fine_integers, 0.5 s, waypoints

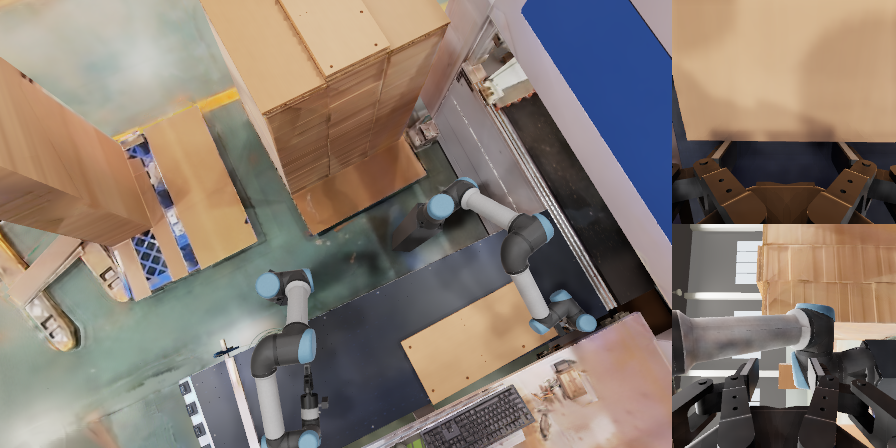R 400 -422 251, -94 34 0, 1 1 -100, 44. L 722 777 16, -1 13 -99, -100 -4 0, 85. Camera 196 -194 1941, -18 8 -98, 42 91 0
40014,-42169,25150,-13526,-9558,9416,4442,72243,77683,1644,-22019,21138,1430,8475

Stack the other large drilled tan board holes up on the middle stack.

39996,-42146,25146,-13530,-9574,9421,4460,72494,73848,1921,-21985,21566,937,8500
